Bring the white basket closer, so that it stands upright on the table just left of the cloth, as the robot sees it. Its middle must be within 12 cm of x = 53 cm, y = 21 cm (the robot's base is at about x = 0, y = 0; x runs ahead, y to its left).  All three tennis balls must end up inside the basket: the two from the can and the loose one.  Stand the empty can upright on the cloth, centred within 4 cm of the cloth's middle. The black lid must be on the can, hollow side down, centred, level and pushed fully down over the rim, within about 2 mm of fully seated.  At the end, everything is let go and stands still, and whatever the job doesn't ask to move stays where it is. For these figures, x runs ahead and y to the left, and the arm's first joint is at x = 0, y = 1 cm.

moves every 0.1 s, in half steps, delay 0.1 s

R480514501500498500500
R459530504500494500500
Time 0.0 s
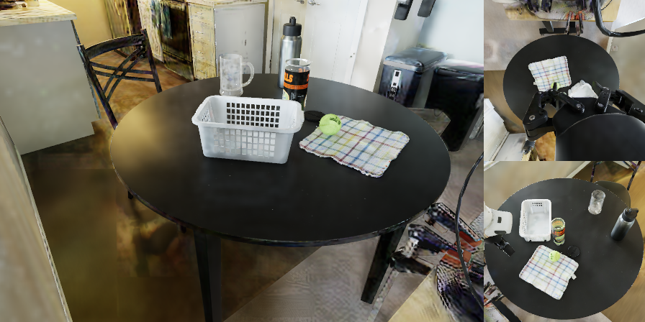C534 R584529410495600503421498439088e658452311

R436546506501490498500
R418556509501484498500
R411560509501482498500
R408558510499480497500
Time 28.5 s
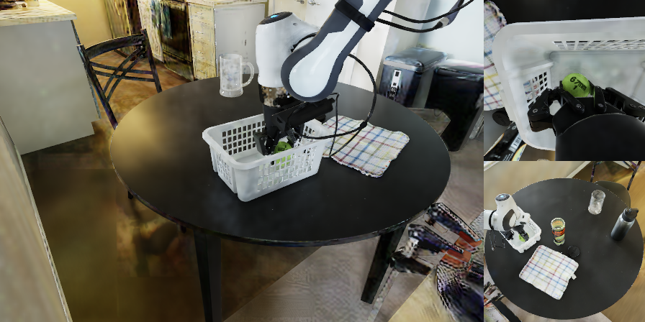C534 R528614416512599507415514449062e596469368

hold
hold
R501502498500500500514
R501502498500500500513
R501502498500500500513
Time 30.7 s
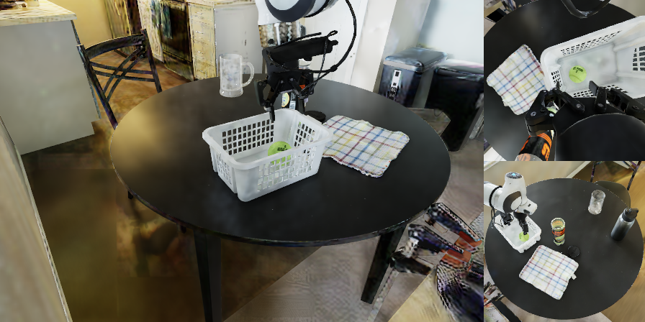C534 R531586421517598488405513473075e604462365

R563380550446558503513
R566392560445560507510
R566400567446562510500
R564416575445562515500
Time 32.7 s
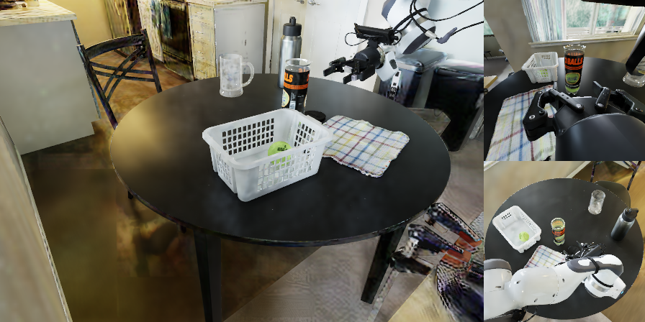C534 R571580481415526455454504589088e637499411

R480498509503510514500
R491490511504508512500
R493490510505508510500
R493490510503508509500
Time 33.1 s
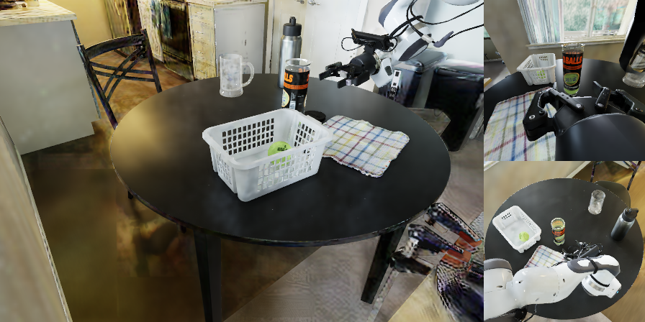C534 R568583480413523457457504590088e637501411

R493490510503508509500
R496490507502506508500
R501492503501504506500
R502494501
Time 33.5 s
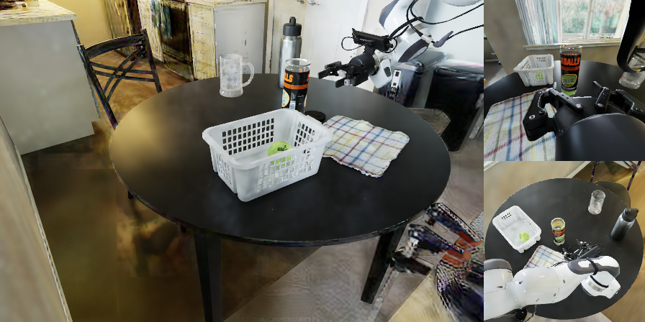C534 R567583481411521460459501591088e637500411

R502496501
hold
hold
hold
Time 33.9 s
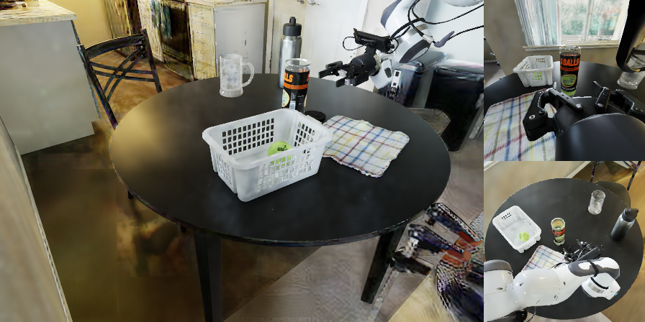C534 R567582482410519461460501592088e638500411

hold
hold
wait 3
R480506490498500503500
R461508482498500506500
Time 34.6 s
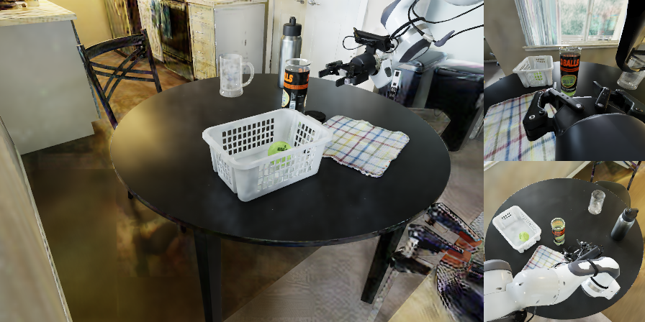C534 R567582482410519461460500592088e638500411

R437514472496500509500
R420520465496500509500
R431518470498498506500
R429522471500500504500
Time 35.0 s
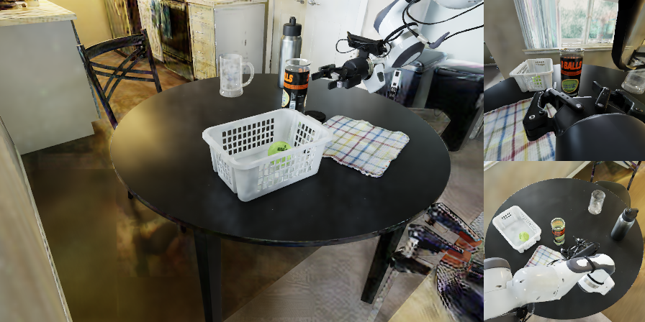C534 R559583477409515460460501592088e636500411

R433520475
R440518478500500504500
R446516480
R455514485
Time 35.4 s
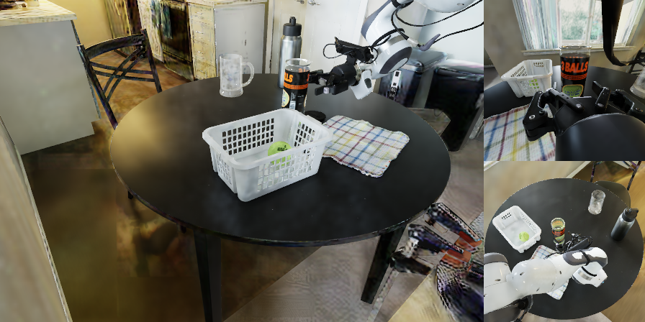C534 R550585473409514460460501591088e632500410

R462514489
R468514491
R473512494
R481510497
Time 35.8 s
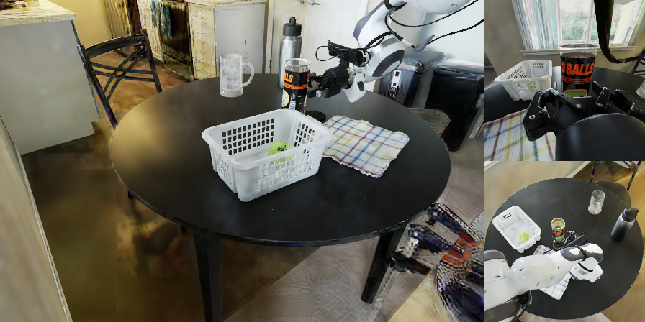C534 R543587470410513459459502591088e629500410

R484508499
R483508501
R481508500
R478510498
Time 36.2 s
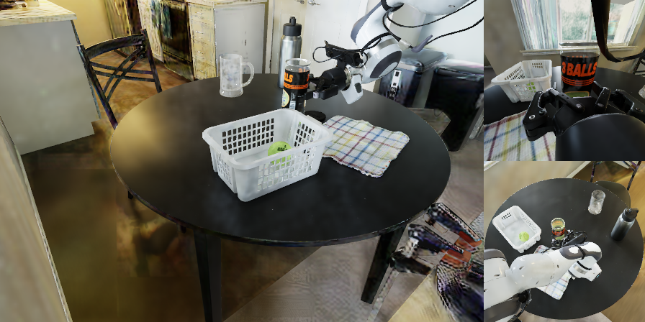C534 R541588469410513459459502591088e628500410

R479510499
R486508500
R491506503
R494506506
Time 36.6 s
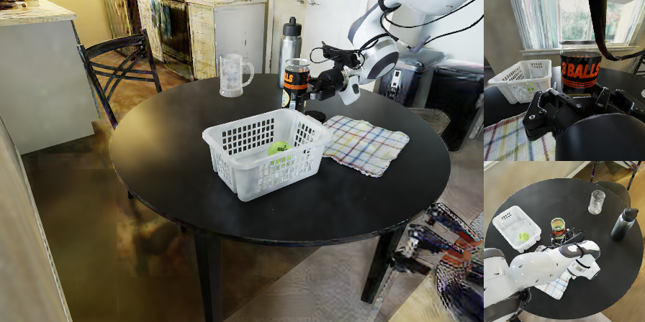C534 R539588468410513459459502591088e628500410

R496506507
R496506507
R497506505
R495506504
R496506502
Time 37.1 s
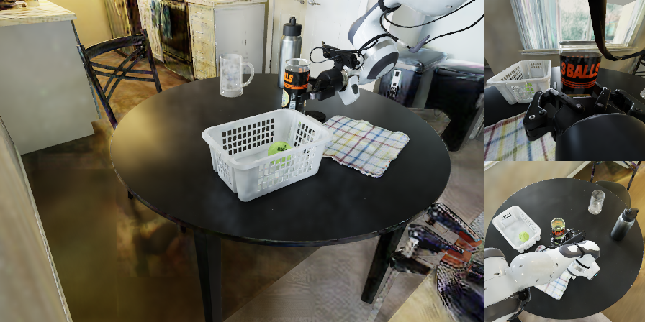C534 R538588468409513460460501592088e627500410

R498506503
R500504504
R500502504
R500500504
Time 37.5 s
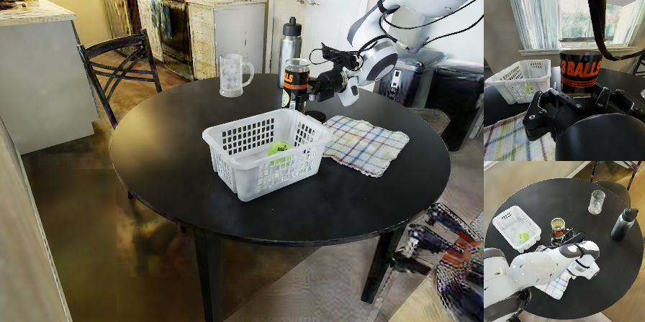C534 R538589468409512460460501592088e627501410

hold
hold
hold
hold
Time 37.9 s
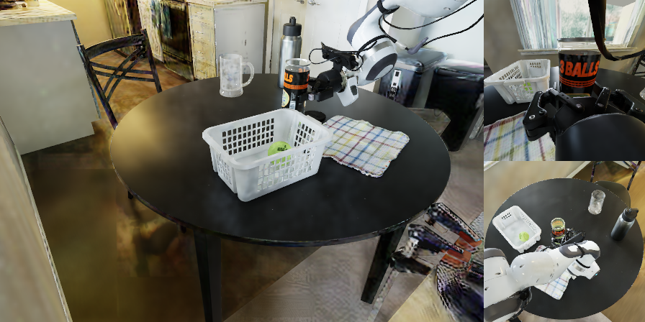C534 R538589469409513460460500592088e627501410

hold
R503500499500500500460
R503498499499500502460
R501498498499500502460
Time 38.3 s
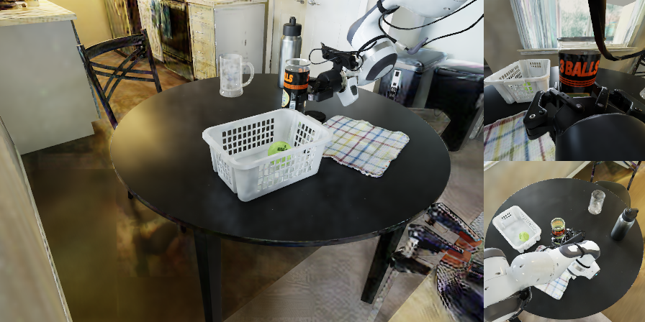C534 R538589469409513460460500592080e627501410

R501498498499500502460
R501498498499500502460
R501498498499500502460
R501498498499500502460
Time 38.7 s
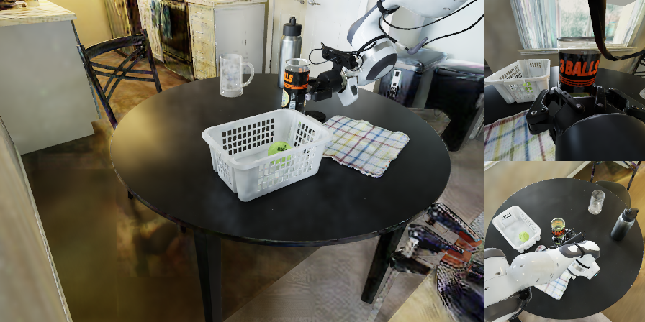C534 R538589469409513460460500592071e627501410

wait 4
R501492498
R501484498
R501470498
R501456498
R502436494504500493490
R500418488506498487490
R495400456513498468490
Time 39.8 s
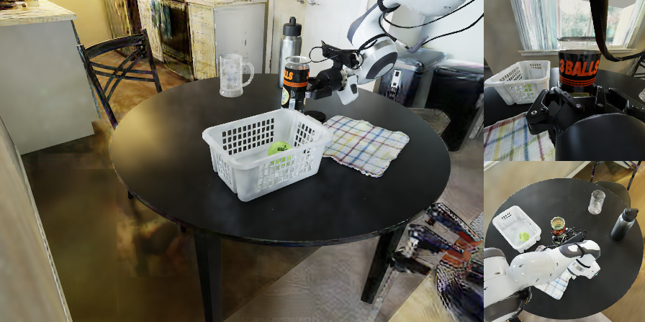C534 R538587469409512460460500591071e627501410

R491392422520496451490
R486400386526494434490
R486408360532494425490
R488420342537496421490
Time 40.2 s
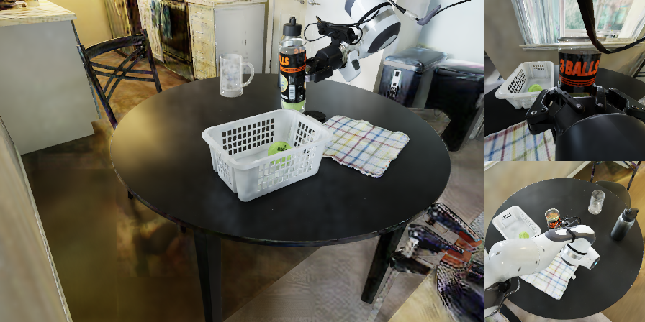C534 R534573463415531458456499590071e624482399

R495434335538496422490
R499448332539498425490
R501460336539498428490
R498474344541500433490
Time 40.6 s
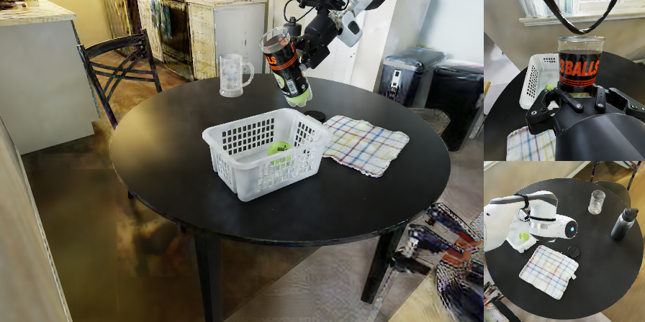C534 R527564440435566462451502587071e619461375

R492482350540500438490
R489498374540500445490
R487510399540498449490
R488532437540498452490
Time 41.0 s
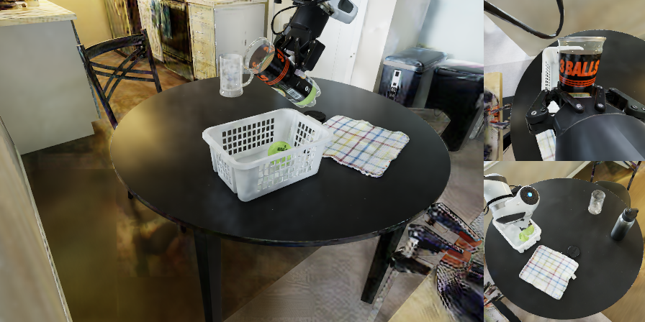C534 R523563418462588472449504586071e620453357

R486550467539498454490
R483566489541500451490
R475576498544500447490
R468580505545500446490
